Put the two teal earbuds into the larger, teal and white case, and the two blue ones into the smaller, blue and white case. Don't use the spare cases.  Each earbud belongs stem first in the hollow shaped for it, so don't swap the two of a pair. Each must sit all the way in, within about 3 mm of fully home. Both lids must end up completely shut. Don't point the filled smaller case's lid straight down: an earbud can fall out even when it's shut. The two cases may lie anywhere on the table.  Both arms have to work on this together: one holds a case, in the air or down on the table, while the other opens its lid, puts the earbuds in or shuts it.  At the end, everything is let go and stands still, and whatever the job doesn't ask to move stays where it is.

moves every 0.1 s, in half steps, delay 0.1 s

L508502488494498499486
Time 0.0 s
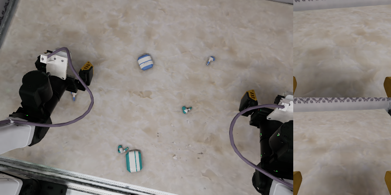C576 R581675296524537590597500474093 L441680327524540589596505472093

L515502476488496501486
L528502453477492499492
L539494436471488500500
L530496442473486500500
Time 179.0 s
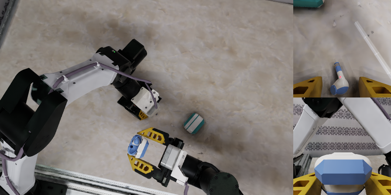C576 R488642262410485540542493591044 L499698289553572455435500424036

L500498498498500500494
L498498498498500500494
L500498498500500500494
L500498498500500500494
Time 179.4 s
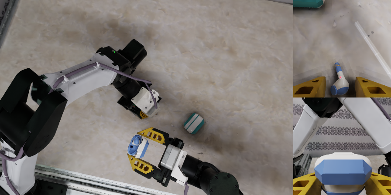C576 R488642262410485540542493591044 L499698289553572455435501424028

L500498498500500500494
L498498500500498500494
L498498500500500500494
L498498500500500500494
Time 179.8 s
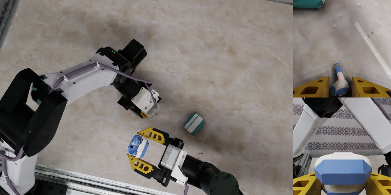C576 R488642262410485540542493591044 L499698289553572455435501424020

L500498500500500502494
L500498500500500502494
L498498500500500502495
L498498502500498502495
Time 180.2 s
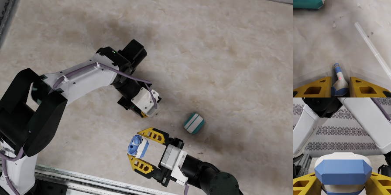C576 R488642262410485540542493591044 L499698289553572455435500424016

L498490500500500502507
L498482500
L496464499497494503500
L494446499493488506500
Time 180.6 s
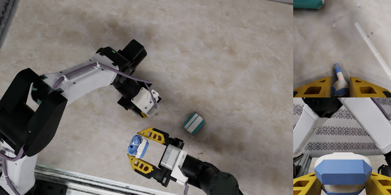C576 R488642262410485540542493591044 L499698289553571455435500424016

L491434498486476509500
L489424498480466513500
L485426497474458514500
L480432494469452517500
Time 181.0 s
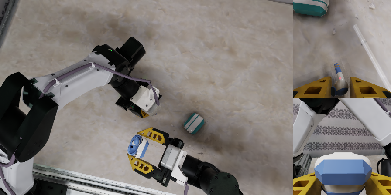C576 R488642262410485540542493591044 L498691288554571455442493419016

L480436494467450518500
L482434494465450516500
L484432493464450514500
L484432491464448514500
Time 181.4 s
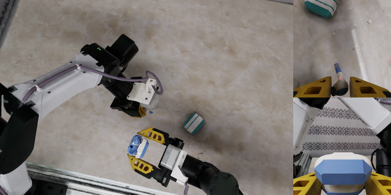C576 R488642262410485540542493591044 L495684287556571458463477410016

L486430491464448512500
L486428491464448512500
L488428492464448512500
L486430491464450512500
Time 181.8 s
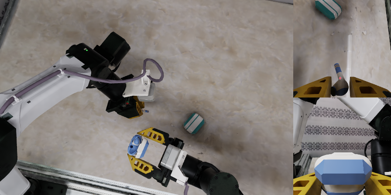C576 R488642262410485540542493591044 L492677285559571462487461409016

L485430489464450512500
L483432489464450512500
L483432489464448512500
L483432489466448512500
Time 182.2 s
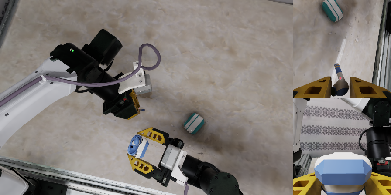C576 R488642262410485540542493591044 L489669284562570465511448415016

L483432487466448512500
L483434489466450514500
L483436489466450514500
L482438492467448516500
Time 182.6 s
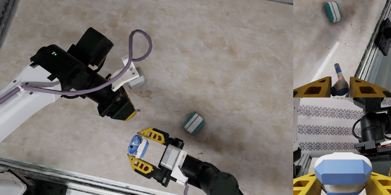C576 R488642262410485540542493591044 L487660281564570469534437430016

L484436493469448515500
L483434496472448514500
L485432499475448516500
L485430499475448516500
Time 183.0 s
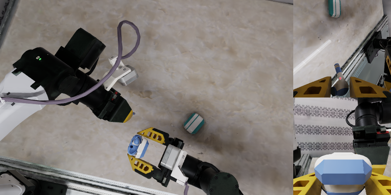C576 R488642262410485540542493591044 L484654278565570471553430452016

L489428498477448515500
L489430496477450515500
L490432492477450517500
L492432490477450517500
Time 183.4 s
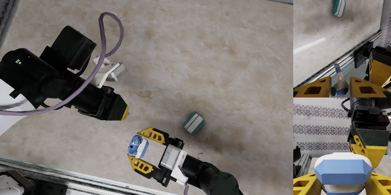C576 R488642262410485540542493591044 L482646276565572475568431477016

L494434483477450517500
L496436480477450517500
L497438478477448515500
L499440478477448515500
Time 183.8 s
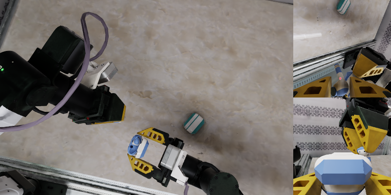C576 R488642262410485540542493591044 L481639273563575478577436503016

L504444472477448515500
L509444467477448517500
L515452466483454514500
L514458470488460511500
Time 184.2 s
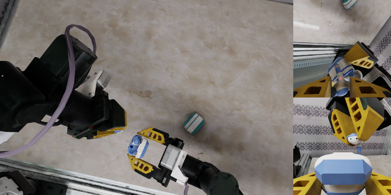C576 R488642262410485540542493591044 L483634266559578479580447528016

L512464479495466505500
L511466487498472502500
L511466493502478500500
L512466497505482497500
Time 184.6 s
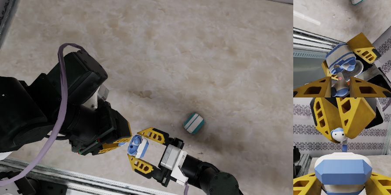C576 R488642262410485540542493591044 L485633261556580480579456542016

L512466497507484496500
L514466497509488494500
L514464497511488493500
L512464499510490492500
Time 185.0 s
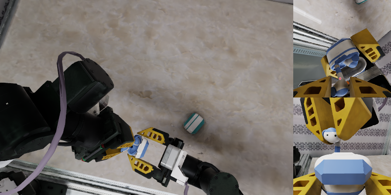C576 R488642262410485540542493591044 L486633258554582480578460547016

L511464504512490491500
L508464510512492489500
L509466512514494489500
L509464512514494489500
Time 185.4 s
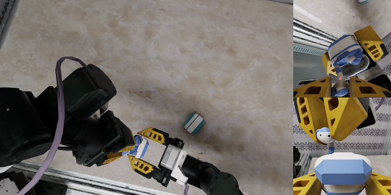C576 R488642262410485540542493591044 L486632256553582480578461549016

L509466512514496489500
L509468512512496489500
L508480510508498492500
L508492508505498495500
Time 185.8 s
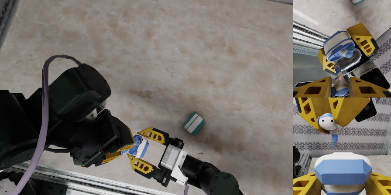C576 R488642262410485540542493591044 L486629257556581484576457549016

L507498505
L505500503
hold
hold
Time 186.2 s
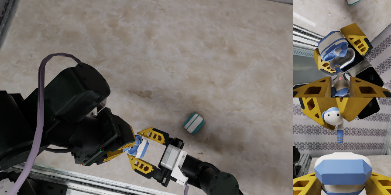C576 R488642262410485540542493591044 L487628258558580486575455549016

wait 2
L500508498
L499512496
L499518496
L499524494
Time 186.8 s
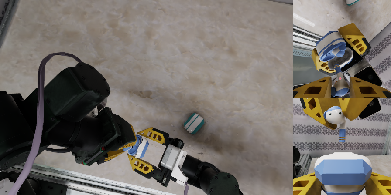C576 R488642262410485540542493591044 L487628258559580487574454548016

L499524496
L501524496
L503524497
L502520498
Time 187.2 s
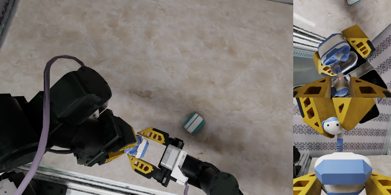C576 R488642262410485540542493591044 L487630258558580486574454548016

L502514498
L500510498
L498510498
L498512498
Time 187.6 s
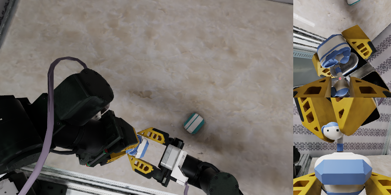C576 R488642262410485540542493591044 L488631258559580486574453548016

L496512499
L496510499
L498506498
hold
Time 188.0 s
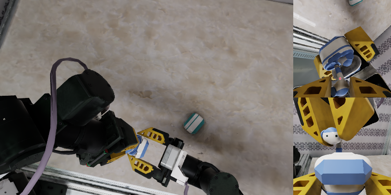C576 R488642262410485540542493591044 L488632258558580486575455549016

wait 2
L500504500
L502508502
L502512502
L502514502
L502512502
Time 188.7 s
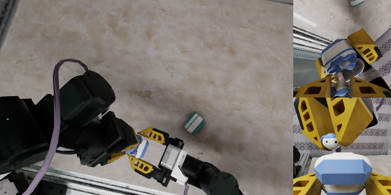C576 R488642262410485540542493591044 L488634258558581486575455549016

L502512502
L500508502
L500506500
hold
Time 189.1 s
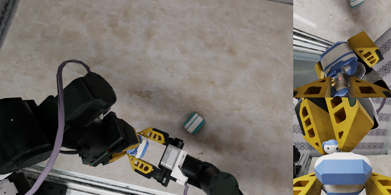C576 R488643262410486540542493591044 L488635258558580486574454549016

hold
hold
hold
L498502500500500500514
L498502500500500500506
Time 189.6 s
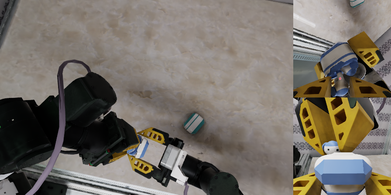C576 R488643262410486540542493591044 L488635258558580486575454549018

hold
hold
hold
hold
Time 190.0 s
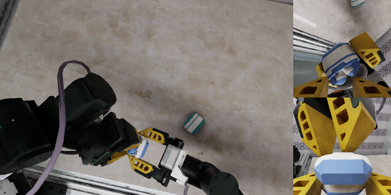C576 R488643262410486540542493591044 L488636258558580486575455549023

hold
L498496500
L498494500
L494488501
L492482502
L490476502
L486470501
L484466502
L482468502
R497504515503508495490 L480472502
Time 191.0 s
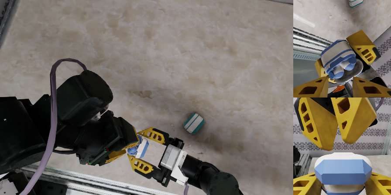C576 R488642262410485540542493591044 L487633258558580487574454549023

R494510530508516488490 L481476506496502501500
R488522556509524484490 L481490516489500498500
R479534579510528479490 L483502526483500498500
R476544587506528480490 L487508525479500497500
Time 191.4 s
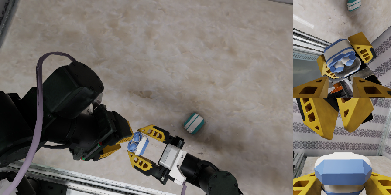C576 R487642265412486544546487588044 L485631262559580489572454552023

R476558587502524481490 L492522528468498495500
R479554580502520483490 L496528528459498493500
R480542566501516487490 L499530523461498492500
R490522545503512493490 L502530516457498491500
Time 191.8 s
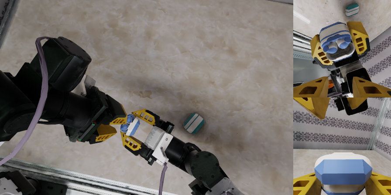C576 R483650276415492552552481583044 L482633269562577486567458561023

R496510530503510495490 L502524510457498491500
R498508521502508498490 L503520512459498489500
R498508519502506498490 L502520508461498490500
R498508519 L503516503463498490500
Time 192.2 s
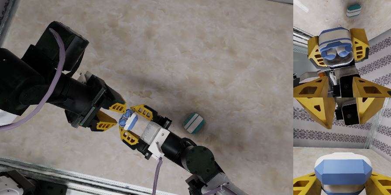C576 R483651278416493554554479582044 L482636274566572478562465570023

R498508519 L502512502465498491500
R499506515 L502512502467498491500
R500502508 L502512500470498492500
R501498504 L502512498468498493500
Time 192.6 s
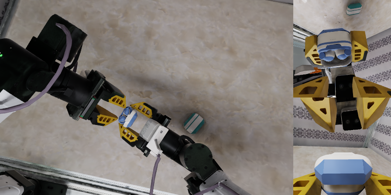C576 R482652280417493555555479581044 L482638277569567474558470575023

L502510500468498493500
L502510498472498496500
L500506492477500497500
L499504488479502497500
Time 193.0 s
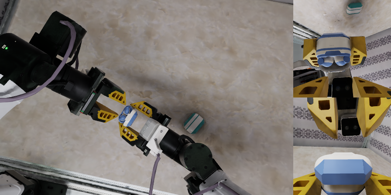C576 R483652280417493555555478580044 L482639279571565471556473578023

L499502488479502497500
L499504488479502498500
L499504488481502498500
L500502490485502499500
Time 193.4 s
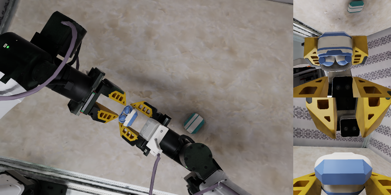C576 R483652280417493555556478580044 L482639278571563469556476579023

L500498492491500498500
L499496496
hold
hold
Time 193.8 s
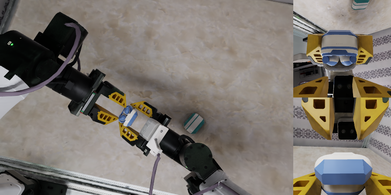C576 R483652280417493555556478580044 L482639277571561465556479580023

hold
hold
L504500499505500505495
L507500496507498511495
L514496491515496523494
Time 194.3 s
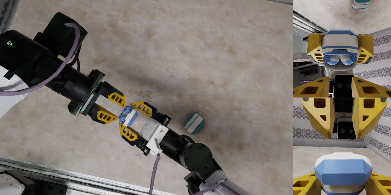C576 R483652280417493556556478580044 L482639277572561465556480580020

L519494485524492536495
L525488484533488540500
L523486491538482541500
L518486498536478533500
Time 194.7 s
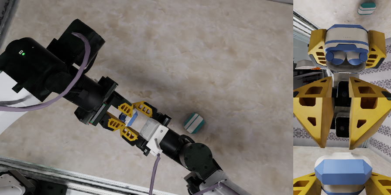C576 R483652280417493556556478580044 L486640272561572467561484578014

L520484506534478523500
L517490513525480513500
L518490516522484505500
L515486521520486500500
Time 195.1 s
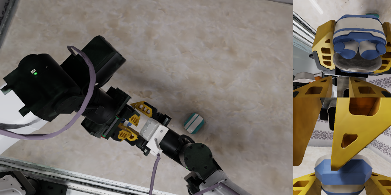C576 R483652280417493556556478580044 L489642268551582475560488579014

L515490521520490496500
L515494519520492496500
L512496518518494496500
L510502516516494497500
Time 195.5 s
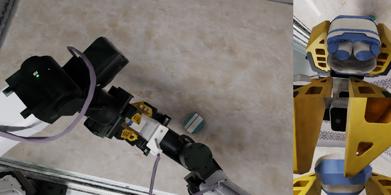C576 R483652280417493556556478580044 L490642269551583478558486580014

L509504514516494497500
L509504514516494497500
L509498514516494497500
L509496514516494497500
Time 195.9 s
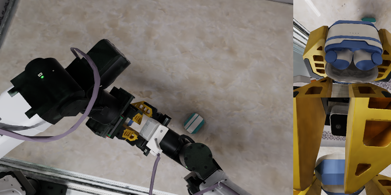C576 R483652280417493556556478580044 L490644270551583478558486580014

L507494513516494497500
L505494513514494499500
L505494511514494499500
L505492511514494499500
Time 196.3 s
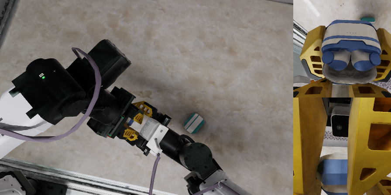C576 R483652280417494556556478580044 L491644270552583478558485580014

L505492511514494499500
L503492512512494499500
L502494510510496498500
L501496506506498499500
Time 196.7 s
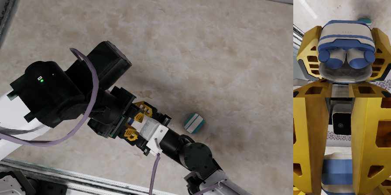C576 R483652280417494556556478580044 L491644271552584483556482581014

hold
hold
hold
hold
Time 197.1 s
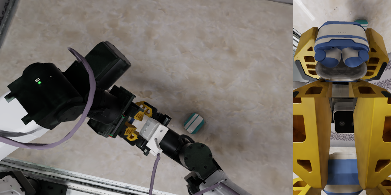C576 R483652280417494556556478580044 L491644272552584485556480581014

L500498500
L498500500
L495500503
L489500507
L486500509
L484502510
L480500511
L476500512
L474502512
L472502512
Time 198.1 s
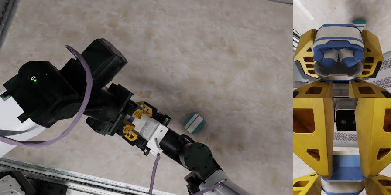C576 R483652280417494556556478580044 L490643273554583486555478580014

L472504512
L471502508
L472502504
L474500504
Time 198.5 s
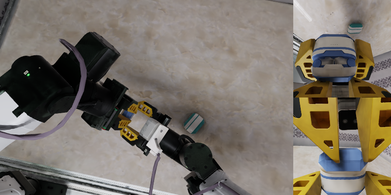C576 R483652280417493556556478580044 L488643276554583487554477581014

L474500504
L476500501496504501500
L478500501496504501500
L477500499494504501500
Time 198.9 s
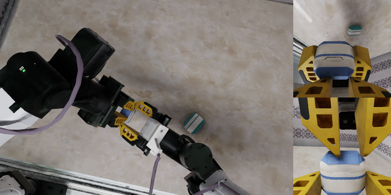C576 R483652280417493556556478580044 L486643277554584488555477581014

L483500496494504501500
L484500493494502501500
L484500493494502501500
L484500493494502501500
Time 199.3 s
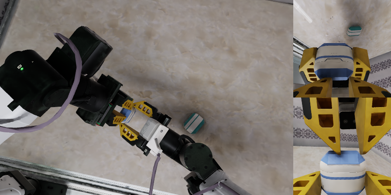C576 R483652280417493556556478580044 L485643278554583488555477580014

L484500493494502501500
L488500492494502501500
L494500491
L498498492
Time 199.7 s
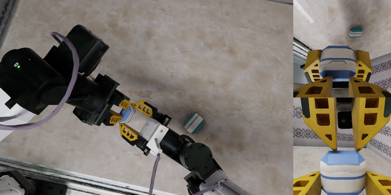C576 R483652280417493556556478580044 L483643278553584486555478580014

L501498496
hold
hold
hold
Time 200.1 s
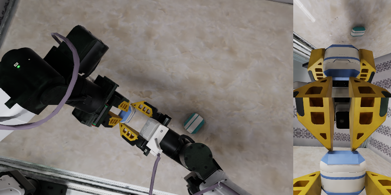C576 R483652280417493556556478580044 L483643277553584485556479580014

hold
L497496505
L495492505
L489484507
L487478505
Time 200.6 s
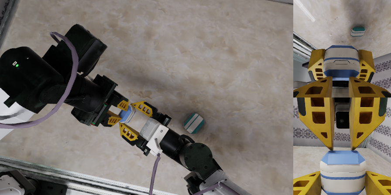C576 R483652280417493556556478580044 L482643277553584484556480581014

R503508503497502495490 L489472505502500500540
R508516508494504491490 L491472506502502500540
R520532516485510481490 L497480503502502500528
R530542524481514471490 L498486502502502500508
